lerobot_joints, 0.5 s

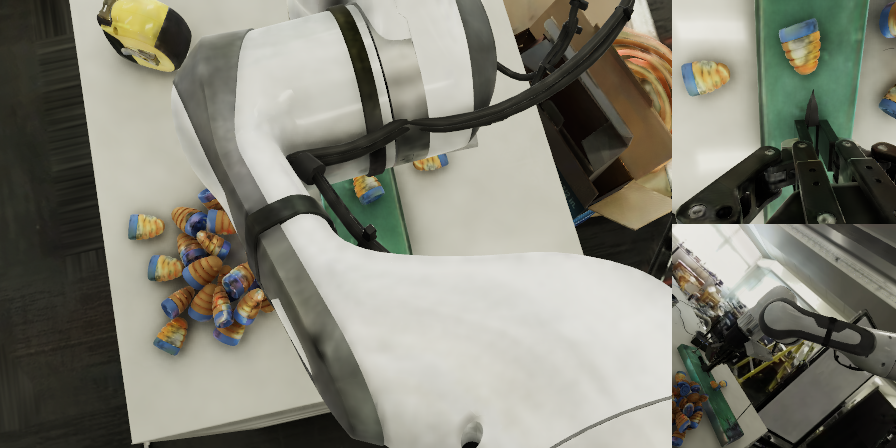R joints 5 46 6 -75 -5 121 4, 737 115 41, 0 0 -100, -12 99 0, 13. Camera 462 148 700, 26 -2 -97, -8 -100 0
{"j1.pos": 4.8, "j2.pos": 46.5, "j3.pos": 5.6, "j4.pos": -74.9, "j5.pos": -5.1, "j6.pos": 121.2, "j7.pos": 3.8, "grip.pos": 15}

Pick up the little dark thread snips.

{"j1.pos": 4.5, "j2.pos": 45.5, "j3.pos": 5.8, "j4.pos": -77.1, "j5.pos": -5.0, "j6.pos": 122.2, "j7.pos": 3.6, "grip.pos": 3}
